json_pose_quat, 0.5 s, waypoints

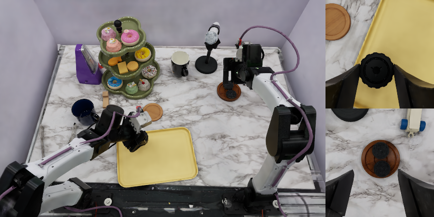R 477 -276 131, 71 4 -71, 5 -100 0, 75. L 231 101 82, 40 -69 -61, -87 -50 -1, 56. Camera -165 16 955, 51 0 -86, 1 -100 0
{"right": {"position": [0.477, -0.276, 0.131], "rotation": [0.009, -0.923, -0.024, -0.384], "gripper": 0.075}, "left": {"position": [0.231, 0.101, 0.082], "rotation": [0.219, 0.776, -0.449, 0.385], "gripper": 0.056}}

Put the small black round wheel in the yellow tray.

{"left": {"position": [0.197, 0.079, 0.075], "rotation": [0.239, 0.754, -0.474, 0.386], "gripper": 0.016}}
